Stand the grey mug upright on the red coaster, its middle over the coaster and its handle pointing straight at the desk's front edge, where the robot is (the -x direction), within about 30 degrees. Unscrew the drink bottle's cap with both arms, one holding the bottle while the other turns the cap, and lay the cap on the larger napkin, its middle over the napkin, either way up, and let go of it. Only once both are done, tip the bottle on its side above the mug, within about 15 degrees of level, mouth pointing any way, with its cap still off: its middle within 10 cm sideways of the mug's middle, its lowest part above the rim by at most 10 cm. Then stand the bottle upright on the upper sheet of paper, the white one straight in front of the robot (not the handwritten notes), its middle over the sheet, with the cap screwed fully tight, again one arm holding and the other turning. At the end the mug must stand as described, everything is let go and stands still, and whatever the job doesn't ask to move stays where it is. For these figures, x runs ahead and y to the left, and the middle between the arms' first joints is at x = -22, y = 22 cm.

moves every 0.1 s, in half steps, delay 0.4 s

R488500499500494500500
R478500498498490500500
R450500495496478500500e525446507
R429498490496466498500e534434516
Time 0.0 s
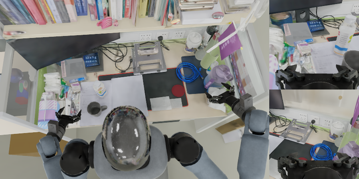C570 R604759349465559573590497544103e609732208 L410802333517560578598497481104e436765191

R405502485494456497500
R393498486494450499500
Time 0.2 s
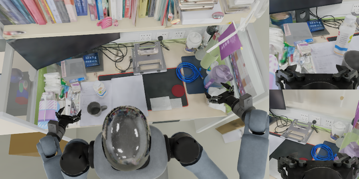C570 R602759348463559572588498547103e610729208 L410802333517560578598497481104e436765191

R385498485496448500500
R387500485496450498500e551462568
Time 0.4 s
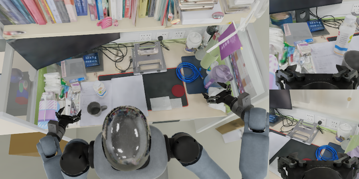C570 R597758348457559568584498555103e612726209 L410802333517560578598497481104e436765191

R383506483494454497500e548462574
R377508480494456497500
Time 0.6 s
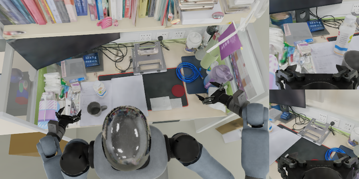C570 R587758346447561559574499568103e617722213 L410802333517560578598497481104e436765191

R374510478496458498500
R372514478496460498500
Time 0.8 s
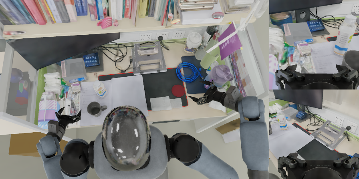C570 R575758345437562548560499580103e622719220 L410802333517560578598497481104e436765191

R368520477496466498500
R368524475496470498500
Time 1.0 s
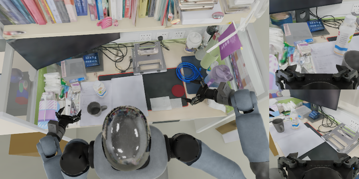C570 R561759343430563533543501590103e628715230 L410802333517560578598497481104e436765191

R364528471496474498500
R364532473496478498500
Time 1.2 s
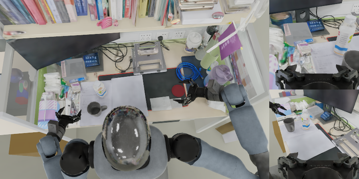C570 R551760342427564525533501594103e631714237 L410802333517560578598497481104e436765191

R365538469496482498500
R367542469496486496500
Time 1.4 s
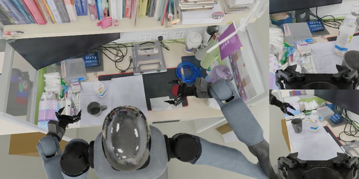C570 R538762340426565516523502597103e634712248 L410802333517560578598497481104e436765191

R367546467498492496500
R367550467498494496500
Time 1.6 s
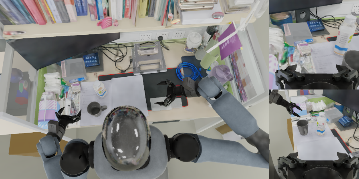C570 R524764339425566510515502599103e636709261 L410802333517560578598497481104e436765191

R371554466498500496500
R373556470501504494500
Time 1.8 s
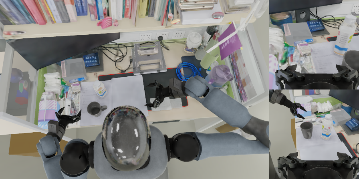C570 R507769336426567505510503599103e635707280 L410802333517560578598497481104e436765191

R375558466500508496500
R375558468500510496500e356528655
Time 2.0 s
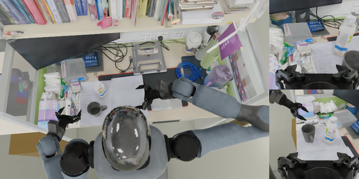C570 R496772335426567505509503600103e632706293 L410802333517560578598497481104e436765191

R390554472498512496500e353520629
R408550480502512496500
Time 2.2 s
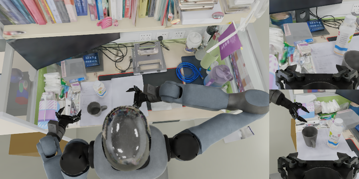C570 R480780333428569507512502599103e621708315 L410802333517560578598497481104e436765191

R439536489502508498500
R461524488500504498500e427492538
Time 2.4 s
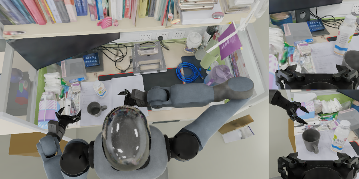C570 R470784330429569510516502599103e612711327 L410802333517560578598497481104e436765191

R482508502e457474523
R494502501
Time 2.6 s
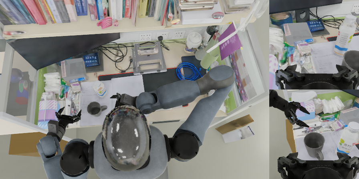C570 R459789328430570514520501598103e597714339 L410802333517560578598497481104e436765191

hold
hold
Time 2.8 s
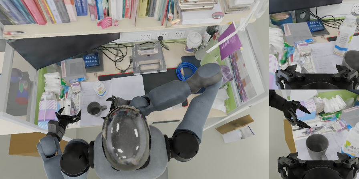C570 R454792326431571516523501597103e588717344 L410802333517560578598497481104e436765191

hold
R492510503
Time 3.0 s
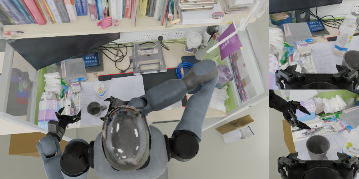C570 R452793326431571516523500597103e585714346 L410802333517560578598497481104e436765191

R481520506
R461544510e443506522 Le470474485
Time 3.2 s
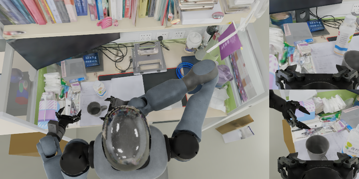C570 R452793327431571516523500597103e584714347 L410802333517560578598497481104e436765191

R446560516e423512526 Le458464479
R448562518 L502504496
R452556519
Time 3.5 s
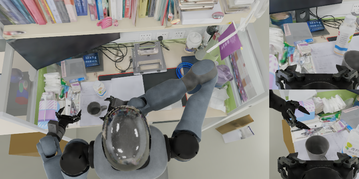C570 R451794327431571517523500597103e581715348 L410802333517560578598497481104e435764191

R465540510 Le464466484
R477528510e461496508 Le452456481
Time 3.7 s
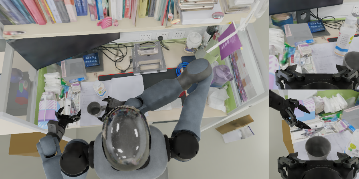C570 R446798328431571516523500597103e577716349 L410802333516560579598497482104e434762190

R489514505498500500460e475486507 L502504496
R498504504500500500460
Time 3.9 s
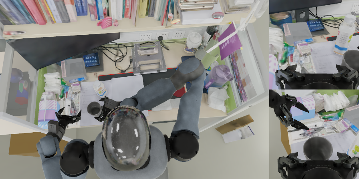C570 R441804329431571517523500597103e570718351 L410802333517560578598497481104e432761189

R500500502500500500460
R500500500500500500460
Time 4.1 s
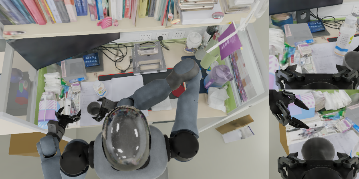C570 R438808330431571517524500597103e566720352 L410802333516560579598497482104e430759188

R500500500500500500460
R500500500500500500460
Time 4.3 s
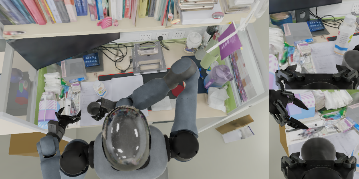C570 R437809331431571516523501597088e564719352 L410802333517560578598497481104e428757187

R500486500 L502486504500502500500
R500472500 L501472508498506500500
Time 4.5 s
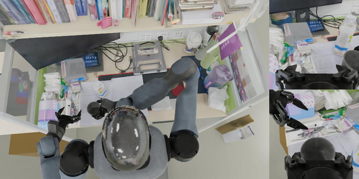C570 R437809331431571516524501597083e564719352 L410802333516560578598497481104e427757187

R512446503500502504490 L504440519498514500500e422480514
R525432507497506508490 L505416527498518500500e393472524
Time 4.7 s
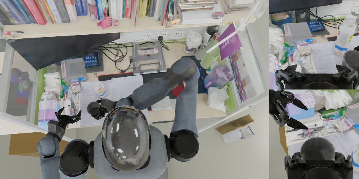C570 R437809331431571516524501597083e564719352 L410802333516560578598497481104e427756187

R557450514492510515490 L516410534500524502500
R579472517488514521490e617484463 L530414542500526500500
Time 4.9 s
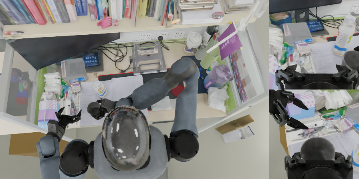C570 R437808331432571516524501597083e564718352 L410801333518560578598496480104e424756187

R608500522483520522490e640494439 L549444550504524500500e374432550
R614502521483522526490 L563480547504524502500
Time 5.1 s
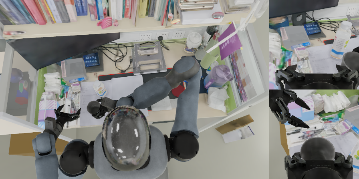C570 R439802331431570516525502597083e568715352 L411794335523561576597495475104e416754189

R624510524481524526490 L580518543506520499500
R622510522481522528490 L582538545510514499500e438480555
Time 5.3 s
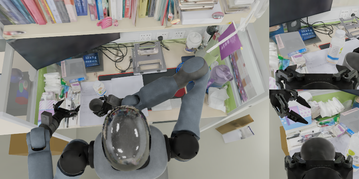C570 R445797333427566517528506596083e578713349 L414785339530561574594494467104e404750193

R624508526481526526490 L581558535508510499500e440472554
R625512532481530522490e591482389 L576566526506510501500
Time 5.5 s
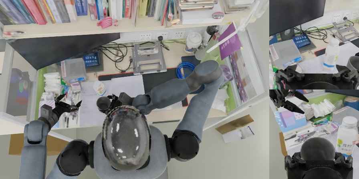C570 R455797336422560519534514593083e592713342 L419780344536560572591495458104e391744199

R623508534484532518490e572476395 L552552518504506500500
R625506536487534513490 L531532511504504500500
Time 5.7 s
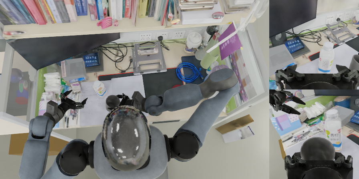C570 R468797338418553522539524589083e607714331 L427782349540557571588497453104e385743205

R623502538489538507490 L513514508e482486520
R619500535488542503490 L502506502e482480514
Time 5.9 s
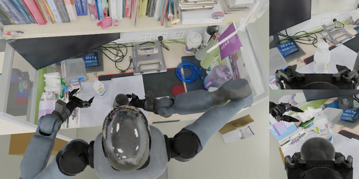C570 R483798341415545527546537581083e621712316 L438789353543554572586499449104e379741211

R613494533488544497490
R609492532491544493490
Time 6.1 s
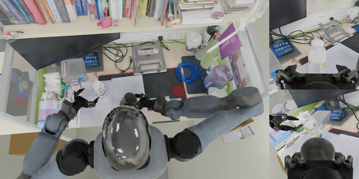C570 R496799345417543535553543573083e627710305 L441793354545553572585500447104e376741215

R603488532491546487490 L498498502
R599490531490548481490 Le489484509
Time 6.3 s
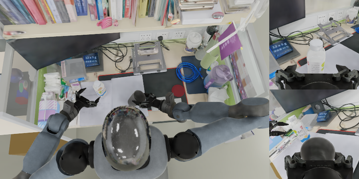C570 R506800348421544543561546565083e631709295 L442793355545553572585500447104e375740216

R591482530492550479490 Le487482511
R587482530492550477490
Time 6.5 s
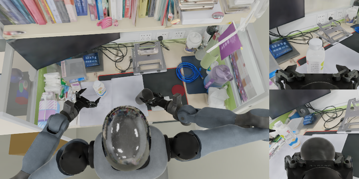C570 R518800352430548553571547552083e635708283 L442794354545553572585500447104e375739216

R585484528491548475490
R583482531493546475490
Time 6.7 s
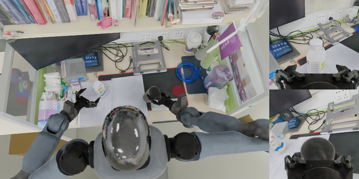C570 R530800355444555562582543537083e636707273 L442793355545553572585500447104e374739216

R583482533493546475490
R585486532493546473490 Le489486509
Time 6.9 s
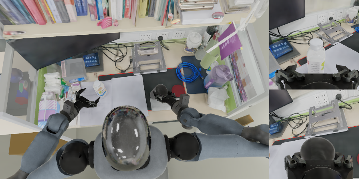C570 R540800358462561569591536518083e636707268 L442793355545553572585500447104e373737217

R579486533495544475490 Le489484509
R575490532494542477490
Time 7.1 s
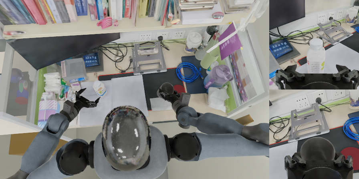C570 R551799361482567572596527499083e636707272 L442793355545553572585500447104e373737217

R555510526496530483490
R538530522497518488490
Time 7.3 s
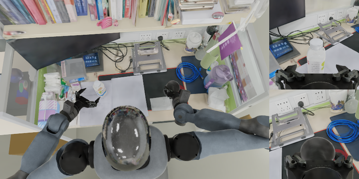C570 R563798364506571570596514477083e635707283 L442793355545553572585500447104e373737217

R523540507497510494490
R510538503
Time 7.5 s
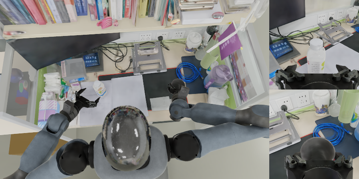C570 R571797367523572566592506461083e632706294 L442793355545553572585500447104e372736218

R502522500e492500519
R500508500e494496513 Le493492505
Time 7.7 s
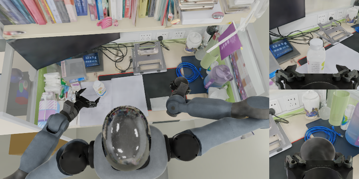C570 R574799369529571564590503456083e630705299 L442793355545553572585500447104e372736218

R498498504 Le493492505
hold
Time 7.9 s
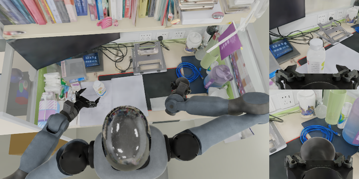C570 R576803370532571563589501454083e628706303 L442793355545553572585500447104e372736218

hold
hold
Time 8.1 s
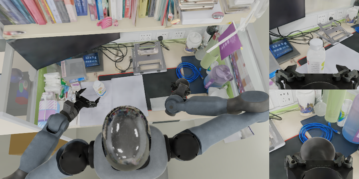C570 R576805369533571562589500453083e628706305 L442793355545553572585500447104e372735218

hold
hold
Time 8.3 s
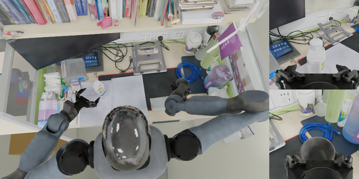C570 R576805369532571562589500454083e628706305 L442793355545553572585500447104e371734218

R500508500 L505506509
R500516500 L510512517
R500522498 L520528534498500500493
R502522498 L527540549498500500493
R502514498 L525538549500500500491
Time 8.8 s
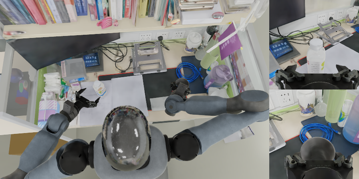C570 R576805370532571563589501454083e627706306 L442793355545553572585500447104e371735220

R502504498 L521534543500500500495
L517526532
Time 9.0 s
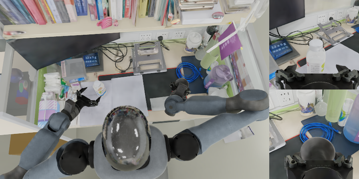C570 R576806370532571563589501454083e627706306 L444795357545553572585500447103e369735223

L511518523
R500502498500500500521 L503510512500500500460
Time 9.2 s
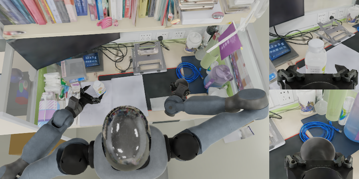C570 R576808370532571563589501454083e626707307 L447800363545553572585499447097e367739232

R500502498500500500521 L500506504500500500460
R500502498500500500519 L498504500500500502460
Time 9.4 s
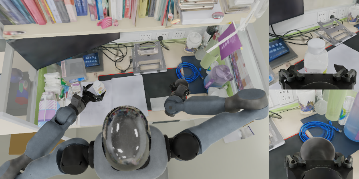C570 R576808370532571563589501454083e626707307 L449802366545553572585499447095e368743235

R500502498500500500507 L500502500500500500460
L500502500500500500460
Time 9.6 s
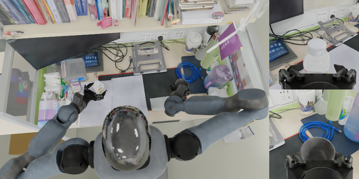C570 R576808370532571563589501454084e626707307 L450803368545553572585499447086e369746237

L500502500500500500460
L500502500500500500460
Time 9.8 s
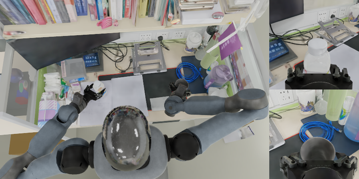C570 R576808370532571563589501454100e626707307 L450803368545553572585500447062e369747237

hold
R500486500 L502488498
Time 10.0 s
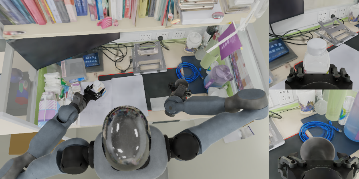C570 R576809370532571563589501454103e626707307 L450803368545553572585500447058e369747237

R500470500 L502474498
R494444501498494498500 L521462492498502498490
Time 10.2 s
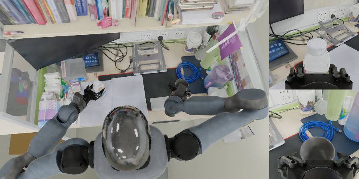C570 R576809370532571563589501454103e626707307 L450803368545553572585500447058e369747237

R485428504496486496500 L540458488497506494490e488486517
R465438508495466491500 L575472476493510487490e495504524
R451458511491452487500 L594494468491514487490
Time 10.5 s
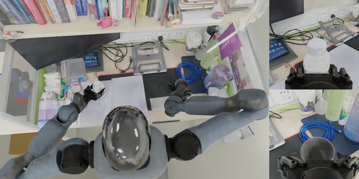C570 R576806369532571563589500454103e627706306 L450802368545554571585499447058e369746237

R441474508488442485500 L613502460490518485490
R436476511486434482500e515498453 L613498464493518487490
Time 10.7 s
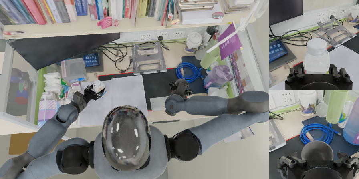C570 R575802369531572563590498457103e628705303 L452799367546554570585497447058e368746238

R439478509486432482500 L615494464499520494490
R438476513486434482500 L615492460502522498490e519540548
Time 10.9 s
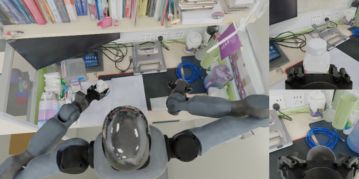C570 R570795370523573565597492476103e631703298 L463798363553554565581490443058e369748241

R439476509486436480500 L613486462510524503490e514532558
R439474509488434481500 L609486464513526509490
